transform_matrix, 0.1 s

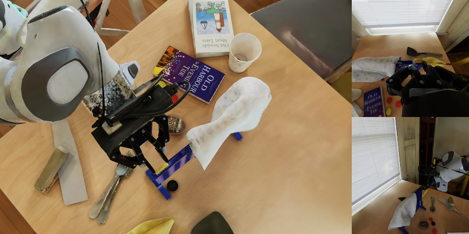R 605 -6 263, 70 -14 -70, -20 -98 0, 30. Camera 687 -45 941, -16 20 -97, 77 64 0
matrix: 0.685 -0.200 0.701 0.605 -0.139 -0.980 -0.144 -0.006 0.716 0.001 -0.699 0.263; gripper: 0.030

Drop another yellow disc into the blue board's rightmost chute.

matrix: 0.688 -0.202 0.697 0.606 -0.144 -0.979 -0.141 -0.006 0.711 -0.004 -0.703 0.258; gripper: 0.000
